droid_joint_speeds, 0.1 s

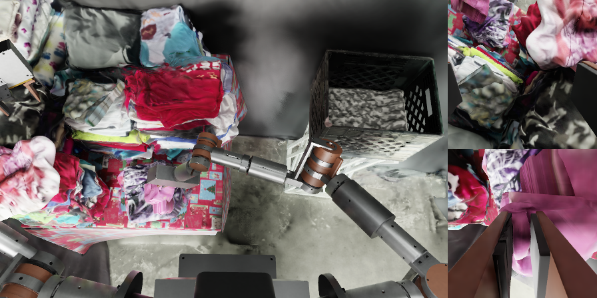R joints -22 111 23 -49 60 65 74, 339 230 199, 4 52 -86, 2 -86 -52, 10. L joints -61 41 51 -68 -136 113 128, 451 533 551, -22 -13 -97, -50 87 0, 71. Camera 54 13 1268, 36 1 -93, 1 -100 0

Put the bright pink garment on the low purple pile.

[-0.04, -0.05, -0.04, -0.11, -0.01, -0.03, 0.04, 1.00, 0.00, 0.00, 0.00, 0.00, 0.00, 0.00, 0.00, 0.00]
